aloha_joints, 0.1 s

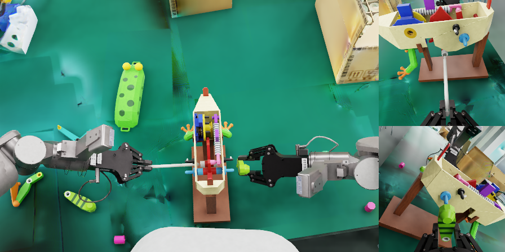R joints 82 52 -135 -84 19 -53 -8, 392 -88 111, 17 96 -22, 80 0 60, 25. L joints -76 58 111 -83 -54 -21 -46, 412 128 93, 3 -87 -49, -100 1 -8, 6. Camera 7 -6 1010, 48 3 -88, -4 -100 -6
[-1.319, 1.014, 1.946, -1.455, -0.948, -0.364, -0.805, 0.09, 1.436, 0.911, -2.350, -1.471, 0.327, -0.920, -0.139, 0.36]

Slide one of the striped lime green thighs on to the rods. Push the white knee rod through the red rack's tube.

[-1.325, 1.013, 1.946, -1.474, -0.932, -0.349, -0.786, 0.00, 1.436, 0.911, -2.350, -1.471, 0.328, -0.920, -0.139, 0.16]
